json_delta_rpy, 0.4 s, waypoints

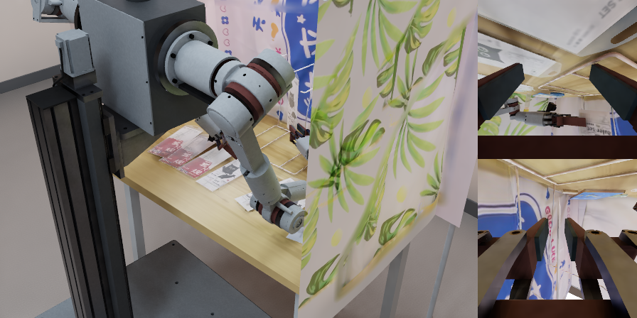R 583 27 91, 41 91 -9, -91 41 0, 21. L 427 125 16, 35 -66 -66, 84 54 -9, 78. Camera -716 -1126 1104, 56 62 -55, 74 -67 0

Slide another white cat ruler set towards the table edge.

{"right": {"position": {"x": -5.1, "y": -9.7, "z": 0.6}, "rotation": {"roll": -0.1, "pitch": 0.0, "yaw": 0.0}, "grip": 0.28}}
